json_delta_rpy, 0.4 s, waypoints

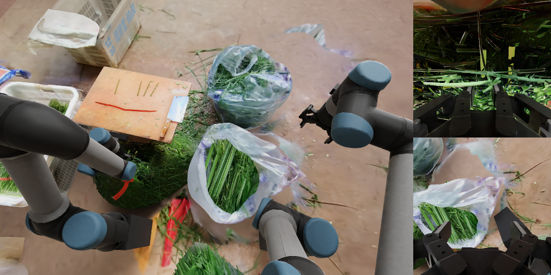R 328 -386 704, -2 -1 -100, -65 -76 2, 85. L 356 437 299, 0 0 -100, -21 -98 0, 25. Camera -1 -30 1369, 42 2 -91, 3 -100 -1

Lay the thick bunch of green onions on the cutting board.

{"right": {"position": {"x": 0.0, "y": 0.0, "z": -0.1}}, "left": {"position": {"x": 0.9, "y": -2.1, "z": 39.1}, "rotation": {"roll": 0.0, "pitch": 0.0, "yaw": -0.1}, "grip": 0.35}}
